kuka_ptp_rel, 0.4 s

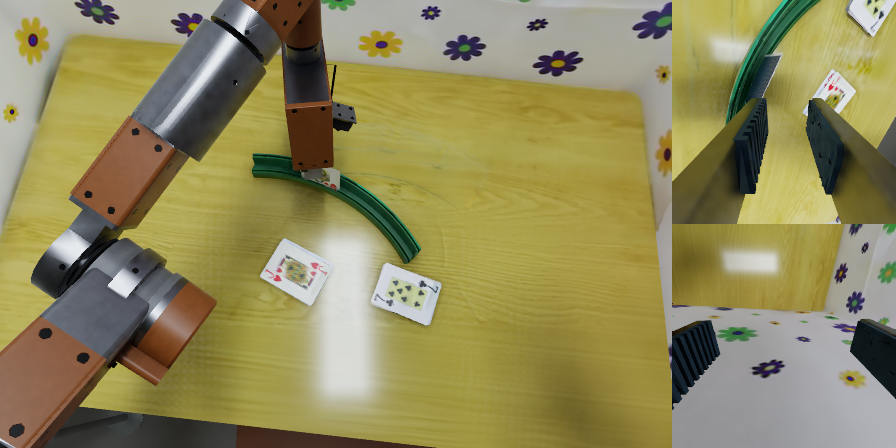R joints -9 121 129 -115 98 -132 18, 381 -362 429, 29 1 -96, 96 1 29, 88. L joints -149 -112 120 -43 -28 115 43, 536 90 120, -29 -2 -96, -95 -9 30, 24. Camera 282 67 664, 29 -1 -96, -1 -100 1

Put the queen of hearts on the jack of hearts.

L: PTP_REL {A1 2.50, A2 0.28, A3 3.48, A4 -5.64, A5 1.48, A6 0.02, A7 4.96}
L: GRIP(24.0)
